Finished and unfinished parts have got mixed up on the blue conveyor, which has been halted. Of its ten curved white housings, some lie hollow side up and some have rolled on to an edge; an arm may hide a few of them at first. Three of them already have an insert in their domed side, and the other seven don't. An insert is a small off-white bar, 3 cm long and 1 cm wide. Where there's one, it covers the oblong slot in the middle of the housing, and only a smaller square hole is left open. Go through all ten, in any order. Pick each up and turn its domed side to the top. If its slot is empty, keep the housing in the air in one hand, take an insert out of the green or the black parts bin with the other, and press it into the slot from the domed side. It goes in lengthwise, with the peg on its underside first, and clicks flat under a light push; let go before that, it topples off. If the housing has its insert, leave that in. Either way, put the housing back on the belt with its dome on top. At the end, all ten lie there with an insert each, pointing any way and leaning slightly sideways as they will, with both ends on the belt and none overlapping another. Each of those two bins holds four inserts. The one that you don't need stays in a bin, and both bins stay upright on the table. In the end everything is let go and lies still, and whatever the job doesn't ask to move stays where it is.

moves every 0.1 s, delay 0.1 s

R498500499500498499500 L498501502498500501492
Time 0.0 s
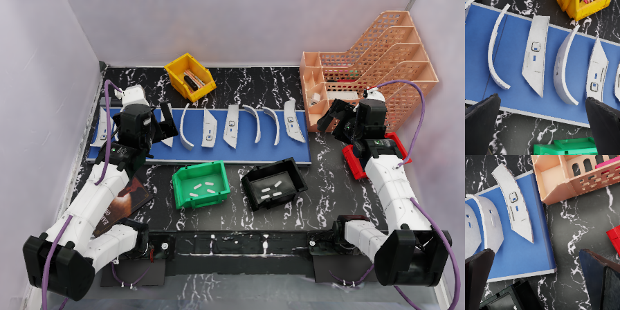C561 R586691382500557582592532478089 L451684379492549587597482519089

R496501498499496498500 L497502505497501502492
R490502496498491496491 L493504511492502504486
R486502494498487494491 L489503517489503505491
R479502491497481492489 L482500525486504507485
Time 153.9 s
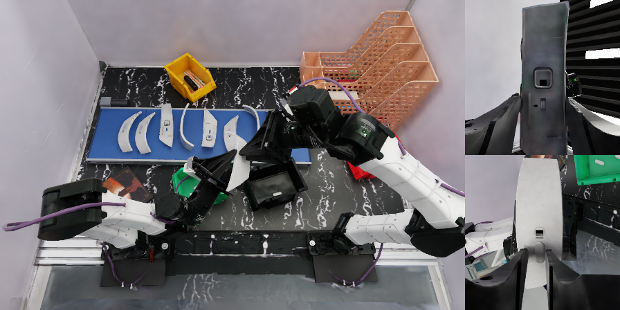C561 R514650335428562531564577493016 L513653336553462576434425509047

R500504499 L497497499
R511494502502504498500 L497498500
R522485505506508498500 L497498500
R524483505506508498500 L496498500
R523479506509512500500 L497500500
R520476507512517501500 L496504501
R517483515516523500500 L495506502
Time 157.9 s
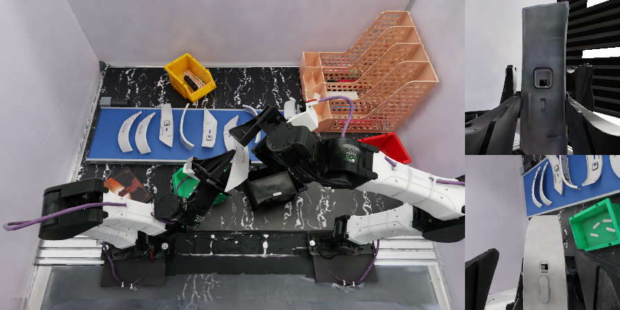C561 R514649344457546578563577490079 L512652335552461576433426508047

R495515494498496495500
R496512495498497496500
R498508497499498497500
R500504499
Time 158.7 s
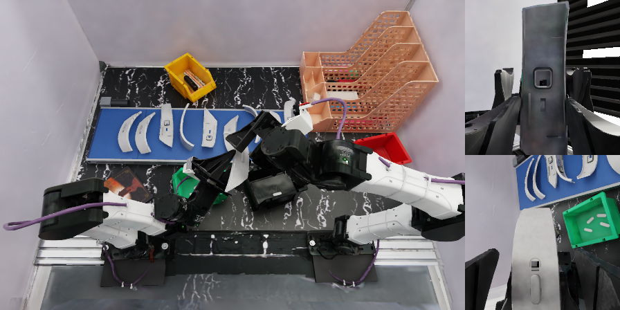C561 R513653343456549575566575490079 L512652335552461576433426508047

R501500500500501500460
R501500500500501500460
R501500500500501500460
R502501500500501499460
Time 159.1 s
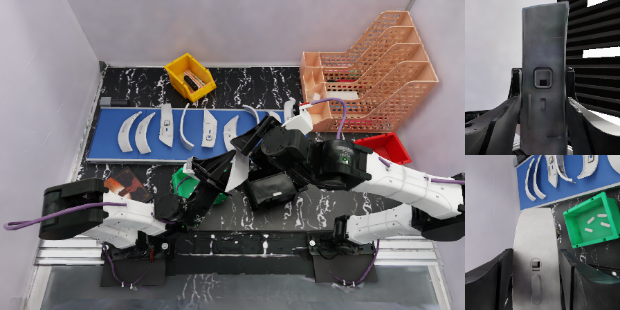C561 R513653343456549575566575490046 L512652335552461576433426508047

R502501500500501499460
R502501500500501499460
hold
hold
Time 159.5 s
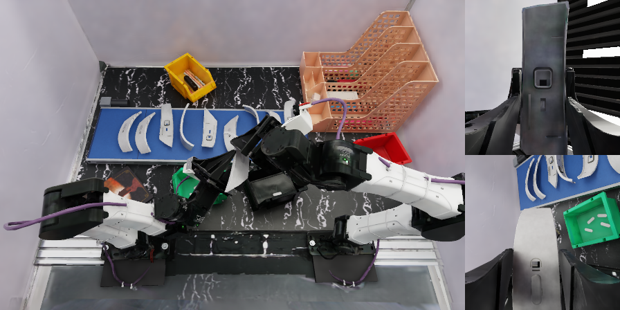C561 R513653342456549575566575490046 L512652335552461576433426508047

L499499500500500500520
L499499500500500500520
L499499500500500500519
R499497502
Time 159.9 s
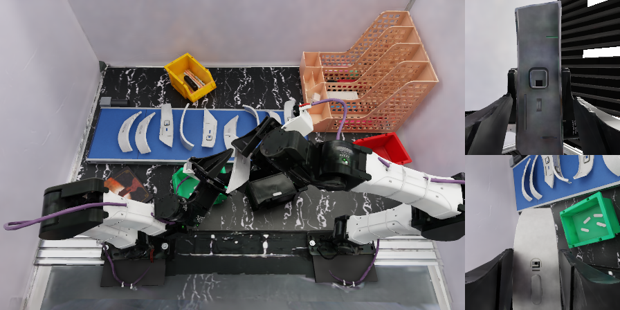C561 R514654342457550575568573490046 L512652335553461576433426508065

R498494502501500503490
R497493502501500503490
R497493502501500504490
R499493502501499503490 L496503500499499500500
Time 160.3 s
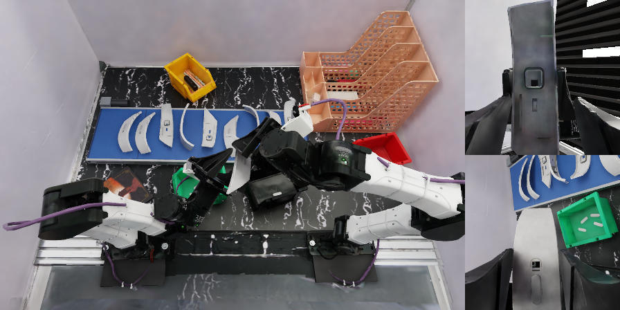C561 R514655342458551575568572490046 L512652335552461576433426508066

R502492501500498502490 L493507499498498501500
R507490501 L488515497498498503500
R511488499500497500490 L481522496499498505500
R515484499500497500490 L482525498502499509500
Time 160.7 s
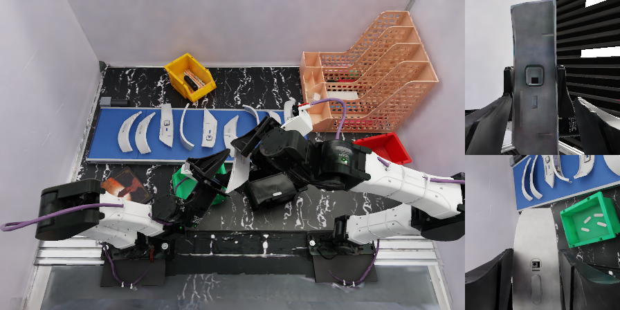C561 R513654343457550575567573490046 L510653334552461576433427509066

R518482497500497500490 L486524501505501512500
R517484498500498501490 L495524509505501518500
R515487498500500501490 L503528516505502525500
R511493498 L509535522502501530494
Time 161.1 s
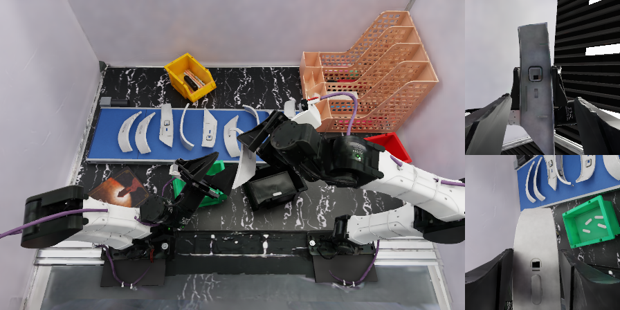C561 R517649343456549575566574491046 L504655335553461575435424506066

R507496498 L513543524498502534494
R506497499 L515547525495503537493
R505496499 L514544524494504537500
R505496499 L510540523494505536495
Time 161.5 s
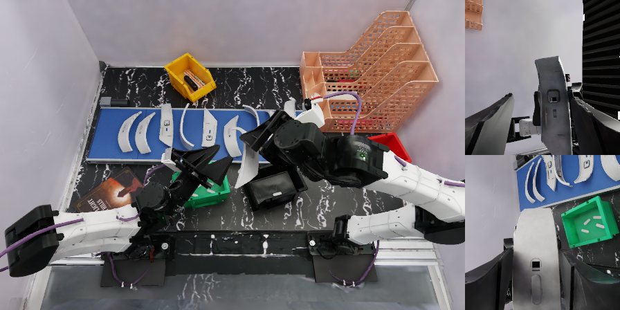C561 R518648343456549576566574491046 L502661344559474577457410502059

R505496499 L507540521494505537500
R504496499 L504540521493506537495
R503496499 L501536519493506536500
R501498499 L497532519494507534495
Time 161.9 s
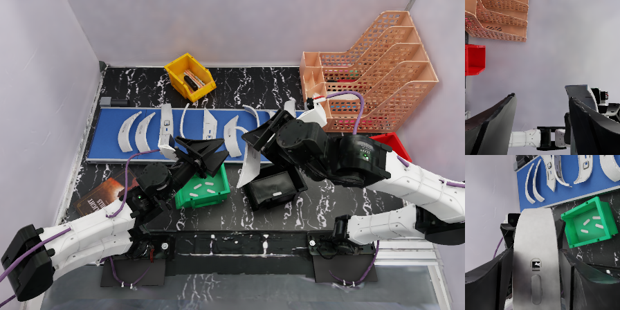C561 R519648343456549576566574490046 L502668352564496577486401507054

L496531518494507534500
R499502499 L493531519494507533495
R499502500 L492528519494508533500
L488525521495509532495
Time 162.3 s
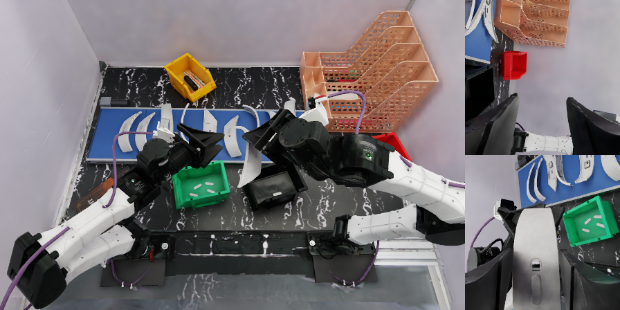C561 R519647343456549575566575490046 L499672358565516575511401511049

L486523522495509532500
L484524523495510531495
L484524522495510531500
L482524523495510530495
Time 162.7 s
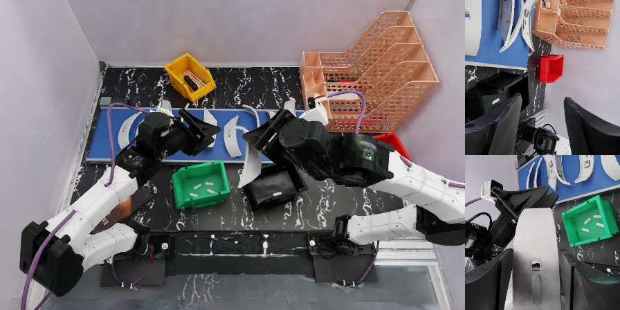C561 R519647343456549575566575491046 L495677368560539569542410514043

L480524523494510530500
L477524523494510530495
L476524523494510530500
L474525521494510530495
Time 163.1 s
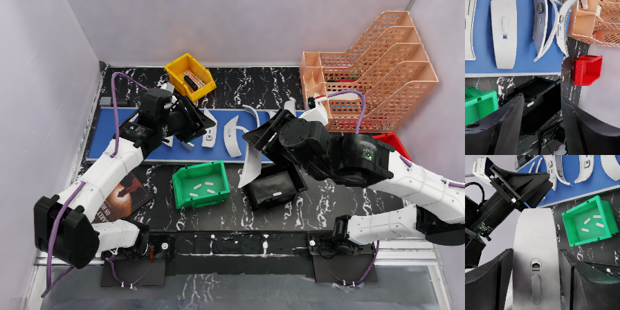C561 R519647343456549575566575491046 L490681377553558562565426514038

L473525521493510530500
L470524522493509530495
L468524523493508531500
L466523523493507531495
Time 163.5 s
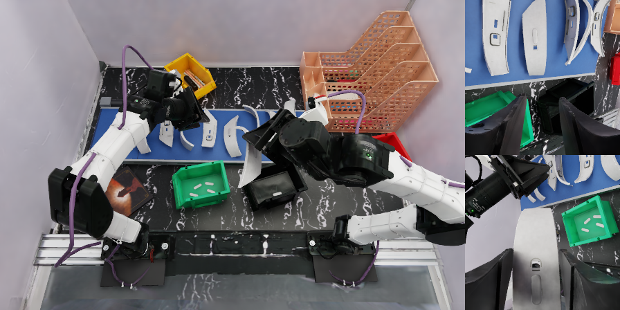C561 R519647343456549575566575491046 L486684383545571555581442509034

L465523522493507532500
L464522523493507532500
L463521524493507532500
L461520524492507532500
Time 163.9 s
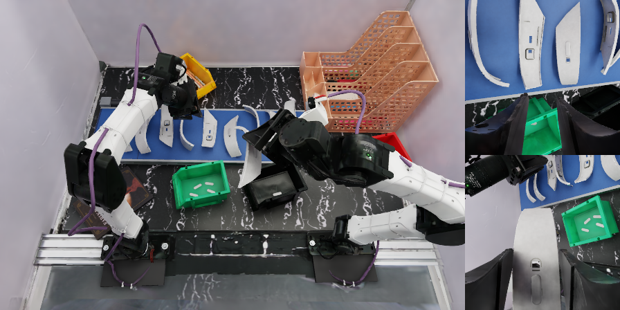C561 R519647343456549575566575491046 L479688392528583548594467503029

L460520525492508533500
L461520522492507531500
L464520518492506528500
L468519513493505524500
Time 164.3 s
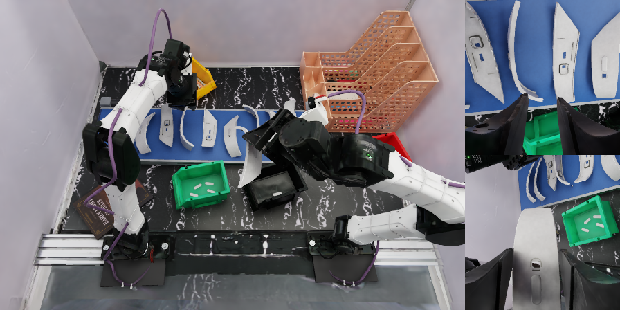C561 R519647343456549575566575491046 L473692402510590543600491495029

L472517510494503519500
L476516508495502516500
L479515506496501513500
L481514506496500511500
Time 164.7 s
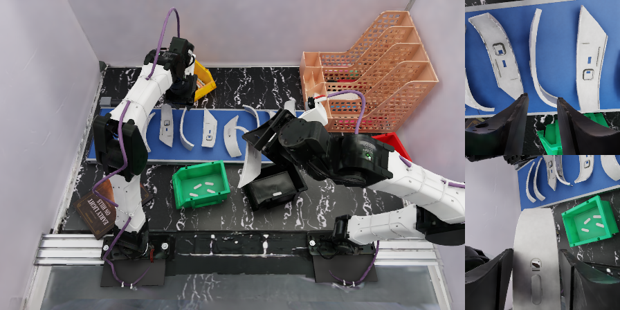C561 R519647343456549575566575491046 L469695405500592539599504490029

L483513506497499510500
L484513506497499508500
L486513505498499507500
L487513505498498507500
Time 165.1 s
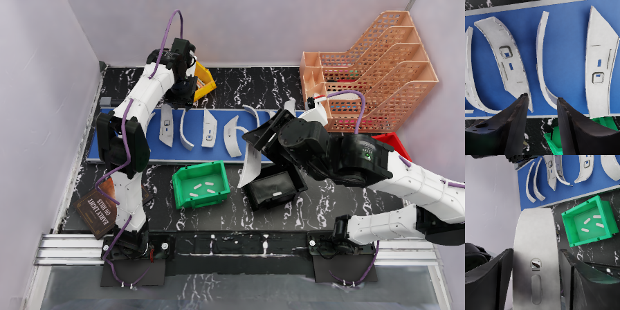C561 R519647343456549575566575491046 L467698406496592538599509488029

L488512505498498506500
L489512504498498506500
L489510504499498505500
L489508504499498505500
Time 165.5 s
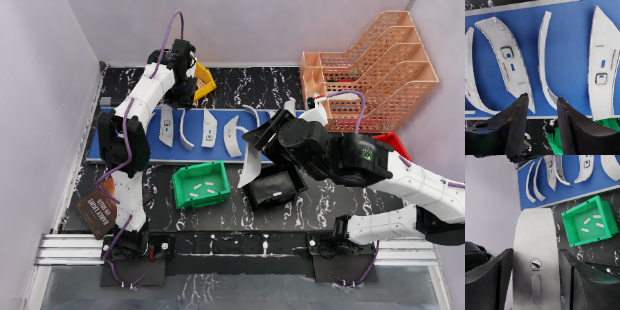C561 R519647343456549575566575491046 L466699406495593537599511487029

L489508504499498505500
L489508503499498505500
L491507503499498504500
L494505502499498503500
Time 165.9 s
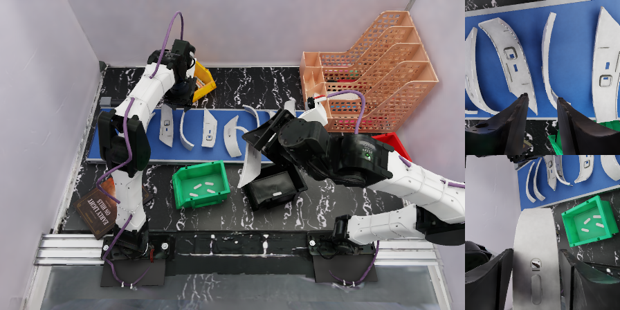C561 R519647343456549575566575491046 L465700407493593537598513488029

L497503501
hold
hold
L501498500
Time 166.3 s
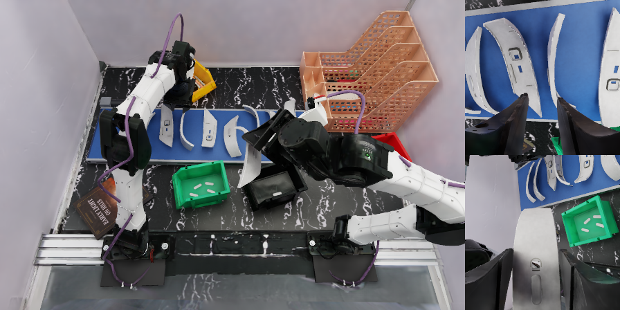C561 R519647343456549575566575491046 L464701407490593536598515489029

L501498500
L501498500
L501498500
hold
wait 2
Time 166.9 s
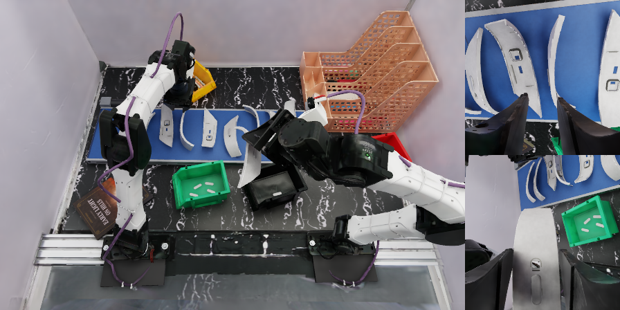C561 R519647343456549575566575491046 L464701408490593536598515489029

hold
L503505501500501500493
L505510504500502500493
L508522509499503499493
L510532513499504499500
L510531511499504499500
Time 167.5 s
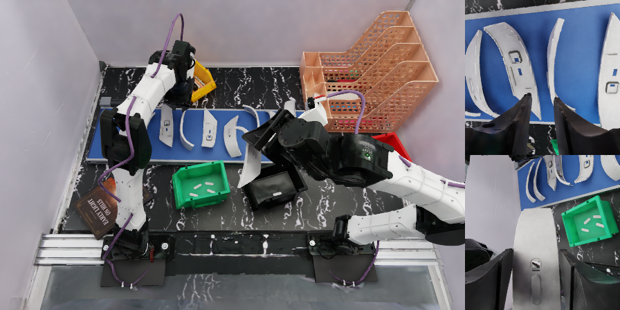C561 R519647343456549575566575491046 L464702409490593537598515489021

L506531507499504499500
L504528503499503498500
L502526503500503498500
L501524503500502498500
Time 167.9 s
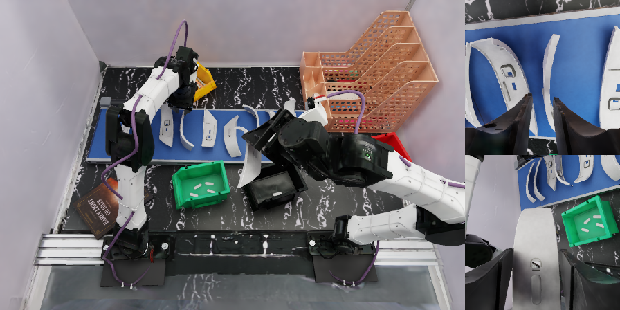C561 R519647343456549575566575491046 L465710411490593536598515488021

L500522502500502498500
L500520502
L500520501499502498500
L500519500499502498500
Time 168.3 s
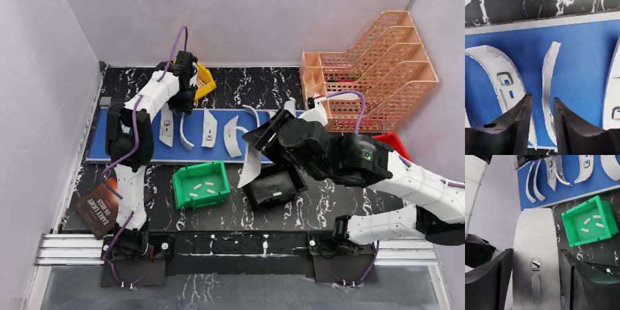C561 R519647343456549575566575491046 L464714412491593537598515488021

L500518499498502498500
L500518498498501499500
L501516498499500501500
L501515498
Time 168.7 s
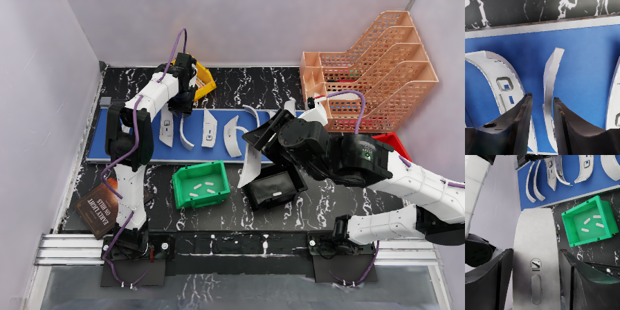C561 R519647343456549575566575491046 L464716413491592537598515488021

L502514497
L502512497
L502511496
L501511496
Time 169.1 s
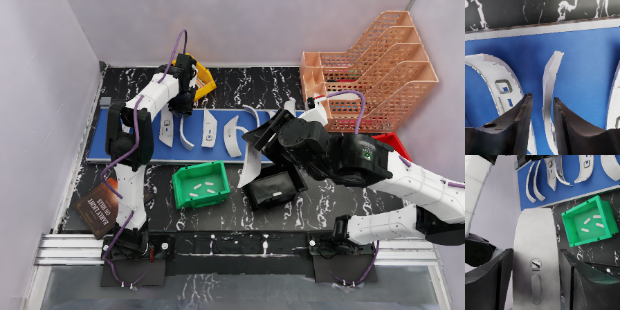C561 R519647343456549575566575491046 L464717413491592537598515488021

L501510496
L501506498
L501502500
hold
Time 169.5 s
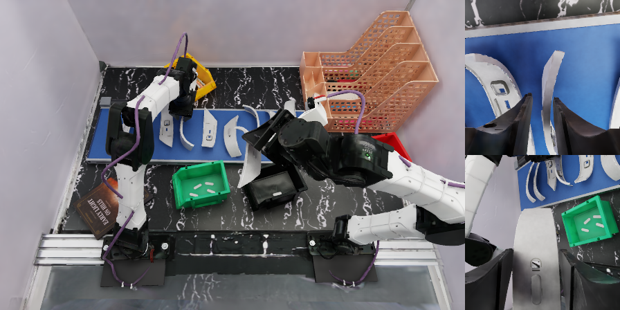C561 R519647343456549575566575491046 L463720412490593536598515488021

hold
hold
hold
L500499500500500500479
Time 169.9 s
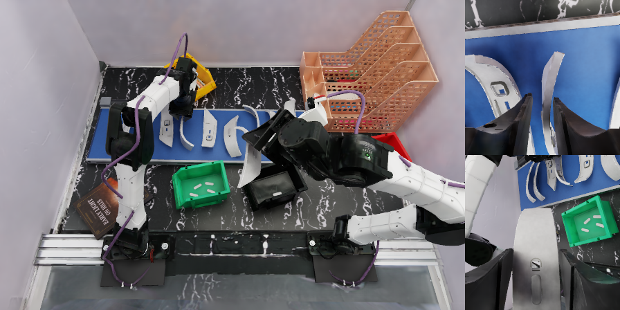C561 R519647343456549575566575491046 L463720412490593536598515488021

L500499500500500500479
L500499500500500500488
hold
hold
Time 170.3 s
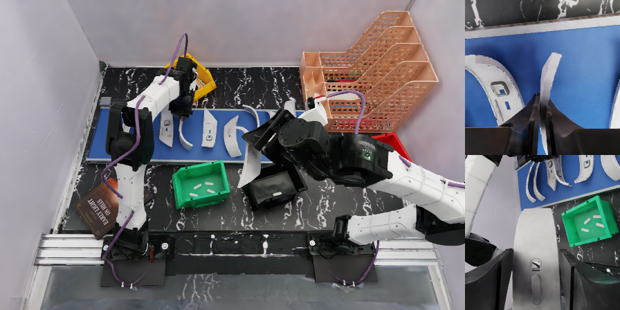C561 R519647343456549575566575491046 L463720412490593536598515488003

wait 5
L500494500
L500489500
L498476500
L496463502501500502497
L485451501501501505497
